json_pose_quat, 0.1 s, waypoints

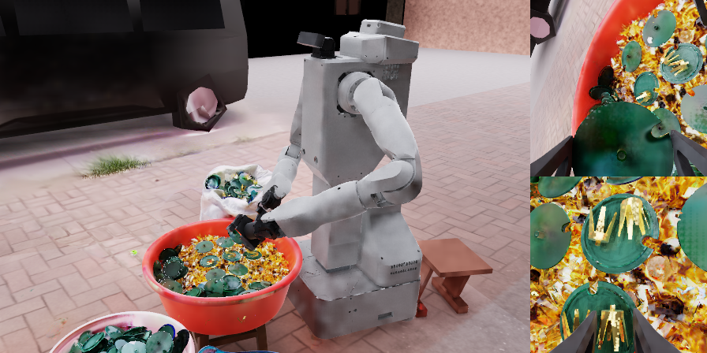R 409 28 158, 56 25 -79, 10 -97 -24, 28. L 507 177 303, 34 -81 -47, -64 17 -75, 76. Camera 934 1631 1078, -33 -88 -34, -94 35 0
{"right": {"position": [0.409, 0.028, 0.158], "rotation": [0.131, -0.945, -0.010, -0.299], "gripper": 0.028}, "left": {"position": [0.507, 0.177, 0.303], "rotation": [0.040, 0.389, -0.765, 0.511], "gripper": 0.076}}

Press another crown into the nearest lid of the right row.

{"right": {"position": [0.402, 0.034, 0.148], "rotation": [0.134, -0.947, -0.010, -0.292]}, "left": {"position": [0.506, 0.178, 0.302], "rotation": [0.041, 0.389, -0.765, 0.511], "gripper": 0.036}}
